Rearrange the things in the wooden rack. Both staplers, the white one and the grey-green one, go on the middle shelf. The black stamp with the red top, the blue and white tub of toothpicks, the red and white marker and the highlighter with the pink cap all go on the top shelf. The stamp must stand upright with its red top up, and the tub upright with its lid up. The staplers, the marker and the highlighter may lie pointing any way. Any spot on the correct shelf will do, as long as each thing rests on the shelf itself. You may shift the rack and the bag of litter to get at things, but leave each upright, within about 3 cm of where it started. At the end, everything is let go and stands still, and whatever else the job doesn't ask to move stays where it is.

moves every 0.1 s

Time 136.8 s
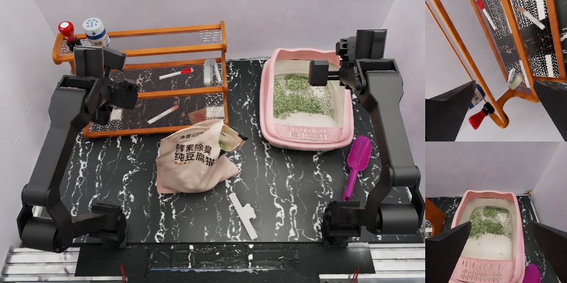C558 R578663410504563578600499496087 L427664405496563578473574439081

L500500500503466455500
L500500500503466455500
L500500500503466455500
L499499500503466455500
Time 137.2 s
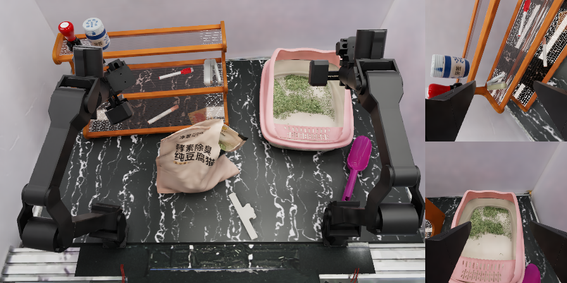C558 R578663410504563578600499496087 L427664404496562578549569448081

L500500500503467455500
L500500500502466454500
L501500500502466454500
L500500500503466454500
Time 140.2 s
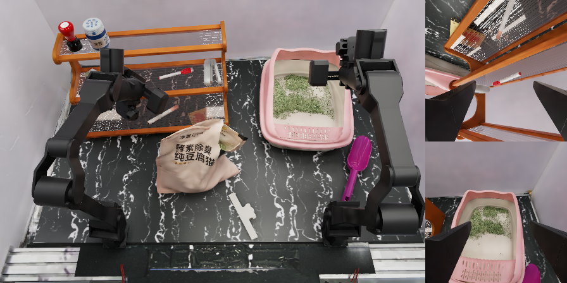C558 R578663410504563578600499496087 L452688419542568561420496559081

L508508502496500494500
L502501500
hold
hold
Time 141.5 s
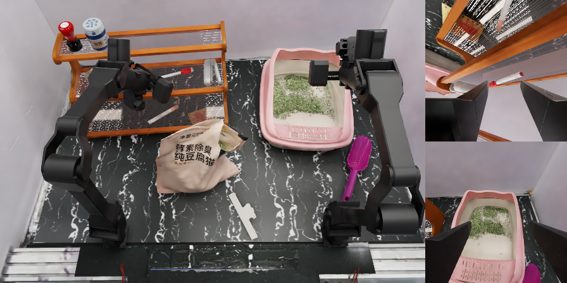C558 R578663410504563578600499496087 L454690430544569558419501559043

L502500515501500503494
L502502515501500503500
L503503514502501506500
L503504513502501508500
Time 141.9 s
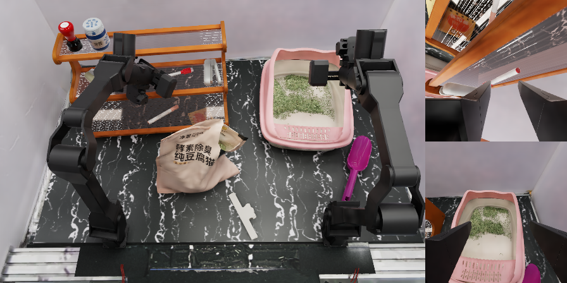C558 R578663410504563578600499496087 L455691435540570559420495560038

L504506512502501510500
L504509510501500510500
L503510507500500507500
L502509505499500504500
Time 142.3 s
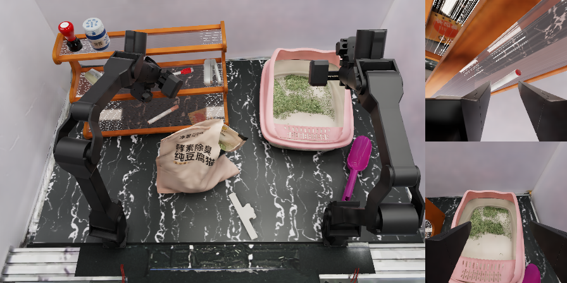C558 R578663410504563578600499496087 L457695439532574559421485560038

L501505503499501501494
L500503501500500500494
L500502500500500500488
L500502500500500500493
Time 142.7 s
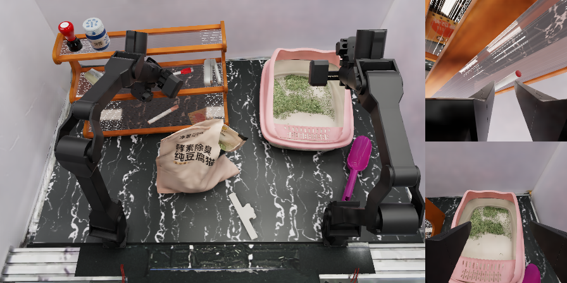C558 R578663410504563578600499496087 L457695439532574559422485561022

L500502500500500500494
hold
hold
hold
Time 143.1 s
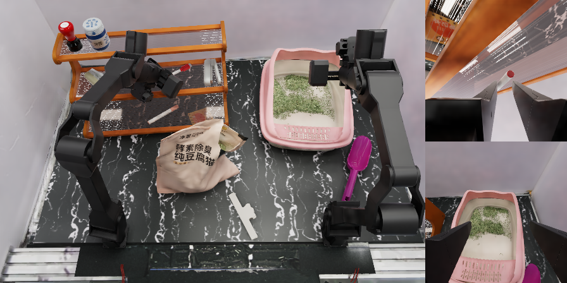C558 R578663410504563578600499496087 L457695439532574560422485560021

hold
L502502496499504500495
L504501492499507500495
L504501490498508500500
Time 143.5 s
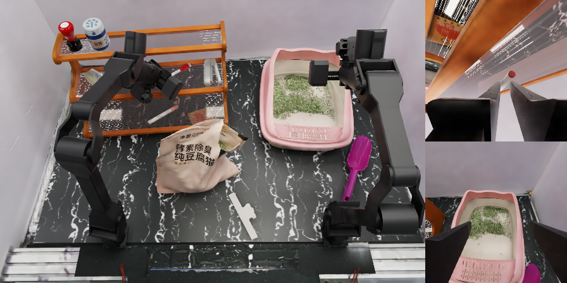C558 R578663410504563578600499496087 L458695438535574558425485565014

L505501490498508500500
L504501494499505500492
L502500497500502500495
L500496498500500500495
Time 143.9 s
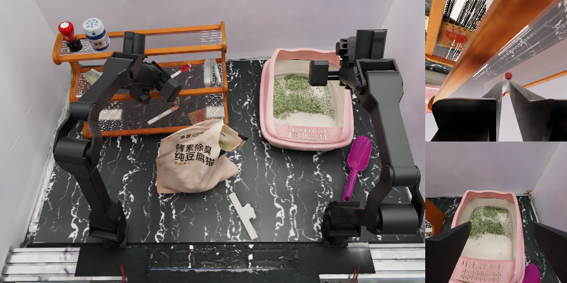C558 R578663410504563578600499496087 L459695436539575554429486569008

L500491498500500499495
L501492494499500496495
L501492490499501493504
L501494488499501493500
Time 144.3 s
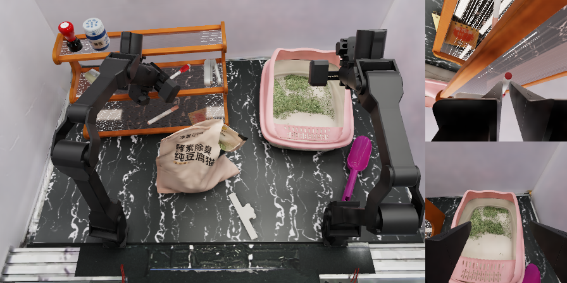C558 R578663410504563578600499496087 L459694433542574553429491569007

L502496488499501495500
L501497493
L501496493500500497500
L500495492500500497500
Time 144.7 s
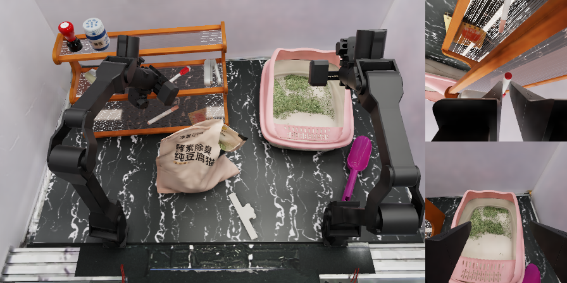C558 R578663410504563578600499496087 L459693429546572551429496570007

L500496493500500497500
L501496493
L501497493500500498500
L501497493
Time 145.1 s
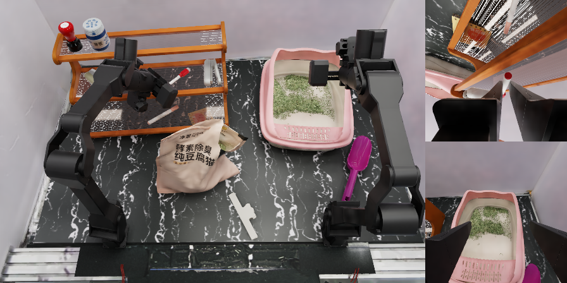C558 R578663410504563578600499496087 L460692426548572551429498570007

L501497495500500498500
L501497495
L501497495500500498500
L501497495
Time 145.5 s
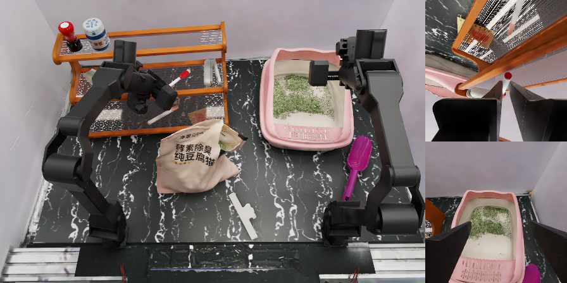C558 R578663410504563578600499496087 L460692424549571550429500570007

L500496496
L500497496
L500498497
L501497497501500499500
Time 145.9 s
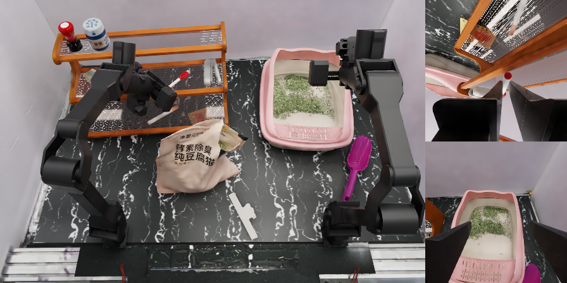C558 R578663410504563578600499496087 L460691422550571550428501570007

L501497496
L501497495
L500497496500499499500
L500497496
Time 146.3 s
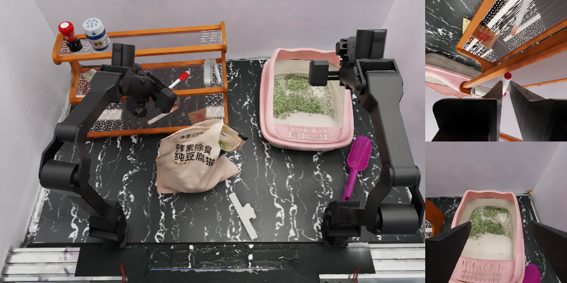C558 R578663410504563578600499496087 L460691421550570551428501569007

L500497496
L500498498
L500498500
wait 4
L504491493
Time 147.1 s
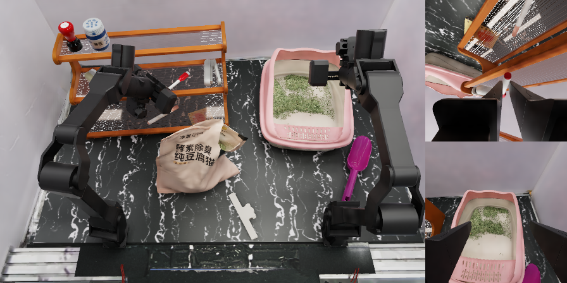C558 R578663410504563578600499496087 L460690419550570551428501569007

L512473474502502501500
L518453451504504502500
L516446436504505503500
L509453436504505502500
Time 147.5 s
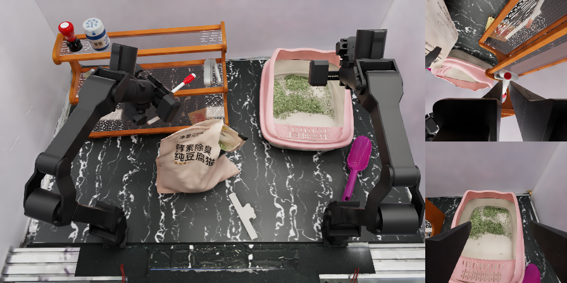C558 R578663410504563578600499496087 L466673400551569551432496573007

L503470454503503501500
L500488480
L500498496
hold
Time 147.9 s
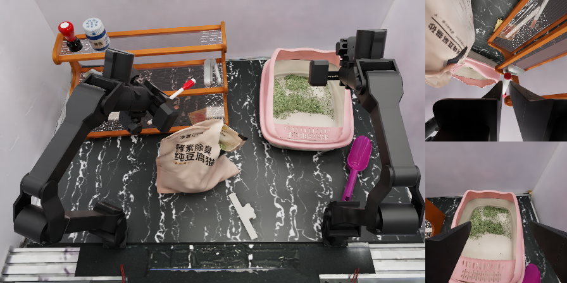C558 R578663410504563578600499496087 L467667392551568552433494574007

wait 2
L501498502501501501500
L503493509503503503500
L505488518505507505500
L508483526508510507500
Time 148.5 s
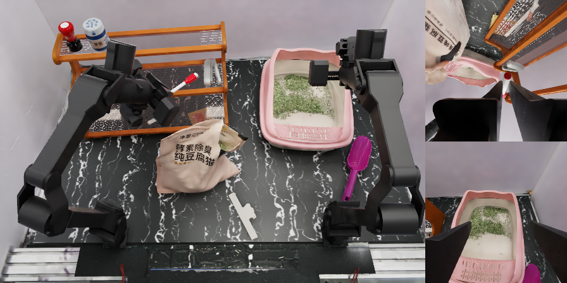C558 R578663410504563578600499496087 L468665395551568552437489577007

L510481534510513508500
L512481540511515510500
L512483545513516511500
L511486547514516512500
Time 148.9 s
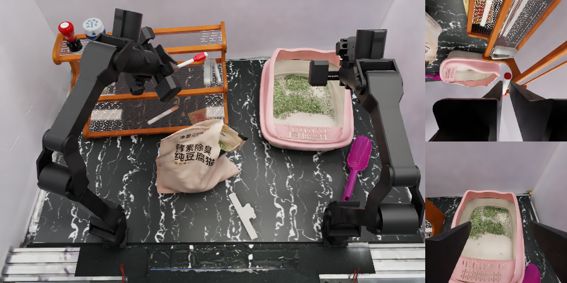C558 R578663410504563578600499496087 L472658411553567552456470584007

L510491548514516512500
L509495546514516511500
L508498543513515511500
L506502538511514510500
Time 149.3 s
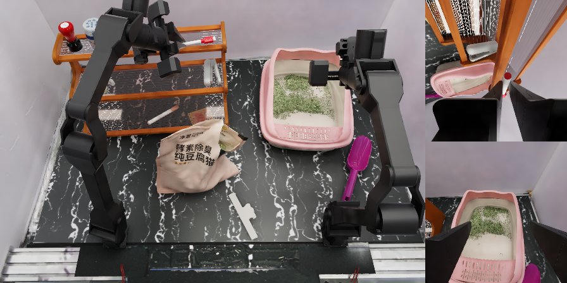C558 R578663410504563578600499496087 L477656431555566552484447584007

L504503531510511508500
L503504523507509506500
L502503514504505503500
L501501505
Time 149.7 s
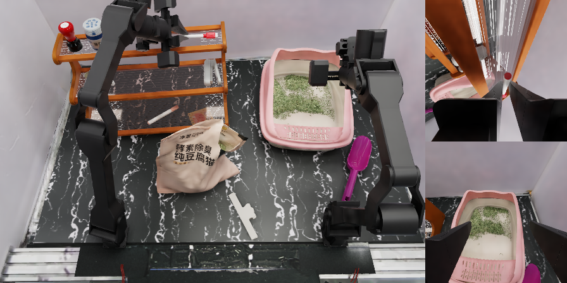C558 R578663410504563578600499496087 L477657439556565551496440580007

hold
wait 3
L498500500500499501500
L497500499499498501500
L498502499
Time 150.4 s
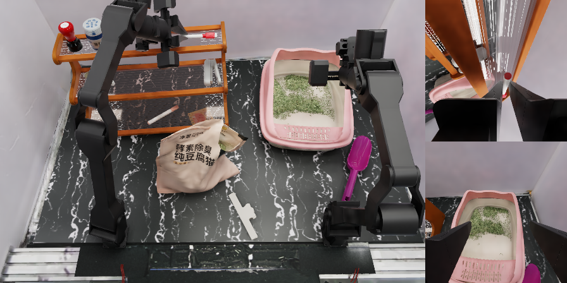C558 R578663410504563578600499496087 L477658439555566552496440580007

L500503499498499500500
L500505500
L500505500
L500504500499500500519
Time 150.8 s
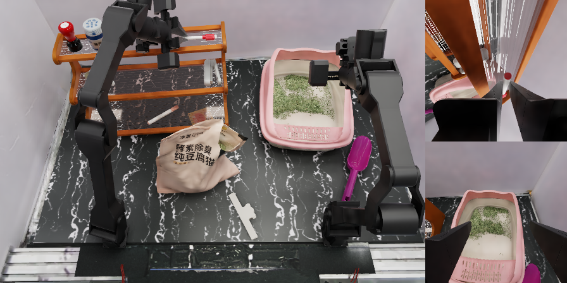C558 R578663410504563578600499496087 L477659439554567551495441581007

L500501500499500500519
L501500500500500500513
hold
hold
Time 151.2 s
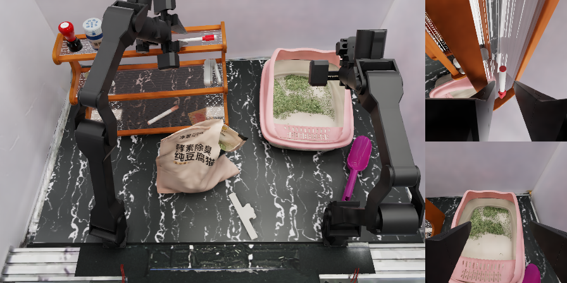C558 R578663410504563578600499496087 L477659439554567551495442581026

hold
hold
L500495500501500500500
L500491500502500499500
L500488500504500499500
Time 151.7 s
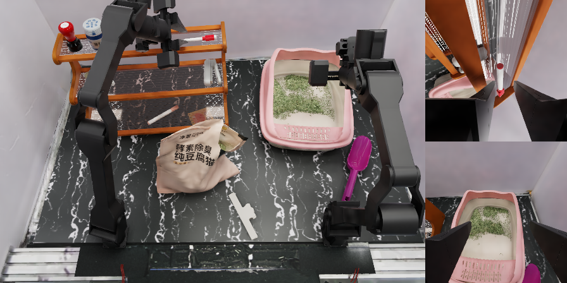C558 R578663410504563578600499496087 L477657439554566552495440580026

L500488500504500499500
L500492500
L500497500
hold
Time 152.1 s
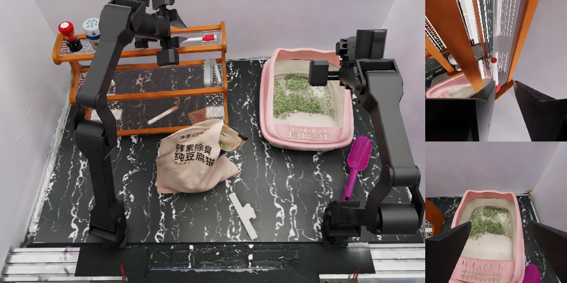C558 R578663410504563578600499496087 L477655439555564554494438578026

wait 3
L499500498
L500500492
L499501485499498499500
L499502478497497498500
